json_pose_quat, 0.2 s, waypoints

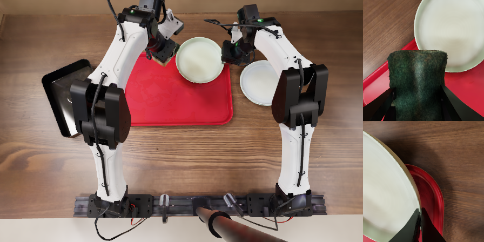R 512 -106 35, 16 32 -93, -2 -94 -33, 3. L 493 105 129, 31 -25 -92, -62 -78 0, 43. Camera 27 52 806, 31 1 -95, -1 -100 -1
{"right": {"position": [0.512, -0.106, 0.035], "rotation": [0.165, -0.983, 0.024, -0.078], "gripper": 0.003}, "left": {"position": [0.493, 0.105, 0.129], "rotation": [0.069, 0.924, -0.322, 0.193], "gripper": 0.043}}

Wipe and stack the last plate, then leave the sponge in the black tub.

{"right": {"position": [0.512, -0.108, 0.036], "rotation": [0.162, -0.983, 0.027, -0.079], "gripper": 0.000}, "left": {"position": [0.493, 0.107, 0.128], "rotation": [0.068, 0.925, -0.319, 0.192], "gripper": 0.032}}
